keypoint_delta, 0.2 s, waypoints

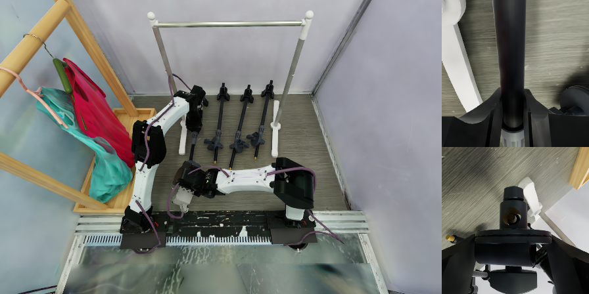R -135 739 311, -46 75 48, -76 -61 23, 74. L -137 786 542, 0 97 24, 100 1 -6, 20. Camera 849, -1 87 49, 100 1 0

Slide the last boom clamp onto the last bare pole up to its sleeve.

R501502506469475508530525489 L500500501481498504521499501
